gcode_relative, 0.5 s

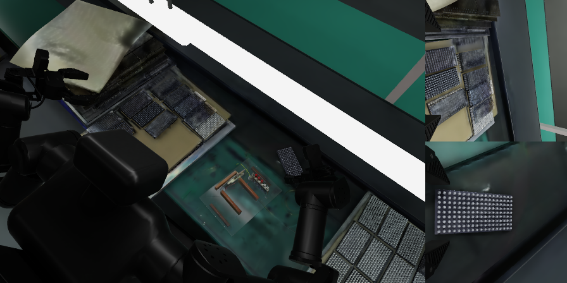R 556 -276 1, 27 38 -88, 82 -58 0, 82. L 269 458 267, 76 -29 -58, -36 -93 0, 108. Camera 16 -266 1030, 38 30 -87, 62 -79 0

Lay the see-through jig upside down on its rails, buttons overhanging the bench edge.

T1 G91 G1 X-18.5 Y-12.6 Z55.8 A0.2 B0.0 C0.1 S77.0
